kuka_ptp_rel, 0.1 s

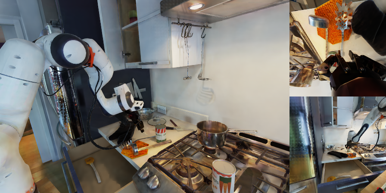R joints -19 26 20 -119 -45 159 60, 648 25 104, 30 -12 -95, 37 93 0, 40. Camera -8 -572 552, 75 62 -24, 62 -78 -8

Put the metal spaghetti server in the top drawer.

PTP_REL {A1 -0.05, A2 -0.03, A3 0.04, A4 -0.03, A5 -0.04, A6 -0.01, A7 0.03}
GRIP(39.2)
